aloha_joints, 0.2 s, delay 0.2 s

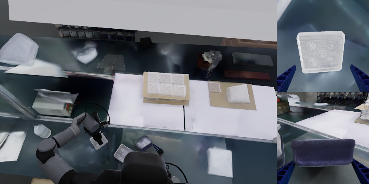R joints 22 -14 21 -95 48 -28 -46, 295 -57 57, 79 59 -15, 60 -80 0, 102. L joints -47 68 -57 -95 77 74 100, 330 306 64, -6 -6 -100, -73 -68 9, 103. Camera 25 0 1352, 49 3 -87, 9 -100 2
[-0.826, 1.195, -0.990, -1.653, 1.349, 1.289, 1.739, 0.99, 0.390, -0.239, 0.365, -1.654, 0.843, -0.481, -0.810, 0.99]

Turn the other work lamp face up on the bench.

[-0.826, 1.195, -0.990, -1.653, 1.349, 1.289, 1.739, 1.00, 0.394, -0.411, 0.495, -1.754, 0.803, -0.246, -0.746, 1.00]
